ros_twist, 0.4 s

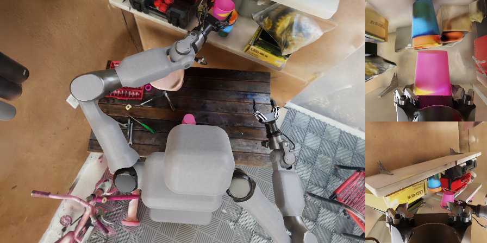R 396 -354 293, 92 34 21, -37 92 14, 86. L 689 -125 523, 85 -53 -1, 53 85 10, 80. Camera -26 0 1171, 30 2 -95, 7 -100 0

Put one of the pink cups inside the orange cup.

right_twist: {linear: {x: 0.000, y: 0.000, z: 0.000}, angular: {x: 0.00, y: 0.00, z: 0.00}}
right_gripper: {position: 0.088}
left_twist: {linear: {x: 0.135, y: -0.077, z: 0.004}, angular: {x: -0.33, y: -0.21, z: 0.42}}
left_gripper: {position: 0.069}
